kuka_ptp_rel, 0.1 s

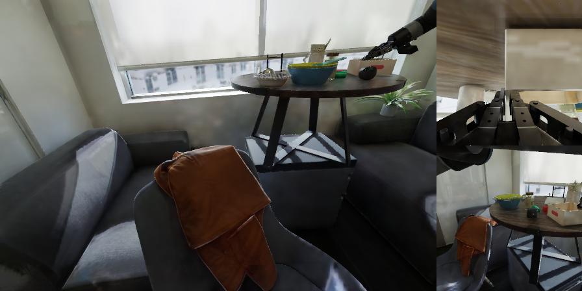R joints -244 -17 25 -72 -40 59, 651 -595 67, 58 58 -58, -71 71 0, 5. Camera 180 516 133, 78 -42 -46, -50 -86 -6

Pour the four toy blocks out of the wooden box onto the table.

PTP_REL {A1 0.03, A2 -0.09, A3 0.12, A4 -0.07, A5 -0.03, A6 0.02}
GRIP(0.0)
